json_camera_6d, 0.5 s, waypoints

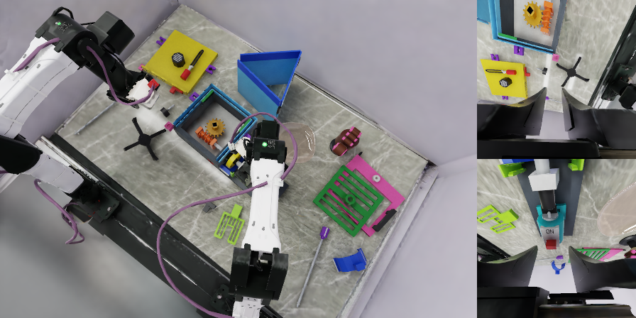R 89 75 790, 0 28 96, 69 -70 20, 71. L -270 -161 723, 39 41 83, -47 86 -21, 34. Camera 883, 0 -25 -97
{"right": {"position": [0.089, 0.075, 0.790], "rotation": [-0.726, -0.661, 0.188, 0.688, -0.697, 0.205], "gripper": 0.071}, "left": {"position": [-0.270, -0.161, 0.723], "rotation": [0.794, 0.306, -0.525, -0.467, 0.860, -0.206], "gripper": 0.034}}

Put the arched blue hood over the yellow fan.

{"right": {"position": [0.245, 0.205, 0.730], "rotation": [-0.510, -0.857, 0.070, 0.857, -0.499, 0.128], "gripper": 0.070}, "left": {"position": [-0.270, -0.161, 0.723], "rotation": [0.794, 0.305, -0.525, -0.467, 0.860, -0.206], "gripper": 0.034}}
